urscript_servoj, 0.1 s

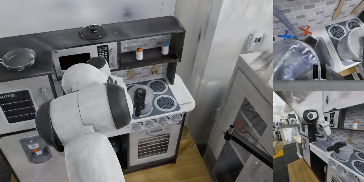R joints 4 28 -21 -113 10 156 52, 641 -192 122, 26 -16 -95, -47 -88 2, 5. Camera -194 58 991, 65 -32 -69, -42 -91 2
servoj([0.0710, 0.4887, -0.3592, -1.9802, 0.1719, 2.7272, 0.8995])
rq_move(239)

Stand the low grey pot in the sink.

servoj([0.0327, 0.5745, -0.3112, -1.9531, 0.2206, 2.7794, 0.8989])
rq_move(255)
